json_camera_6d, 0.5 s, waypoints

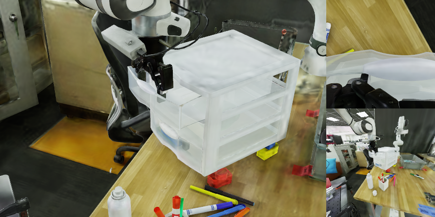R -30 -37 996, -3 85 53, -55 -46 70, 83. Camera 760, 0 -85 -53
{"arm": {"position": [-0.030, -0.037, 0.996], "rotation": [-0.834, 0.272, -0.481, -0.552, -0.456, 0.698], "gripper": 0.083}}

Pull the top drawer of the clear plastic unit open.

{"arm": {"position": [-0.107, -0.014, 0.946], "rotation": [-0.834, 0.287, -0.470, -0.551, -0.442, 0.708], "gripper": 0.083}}
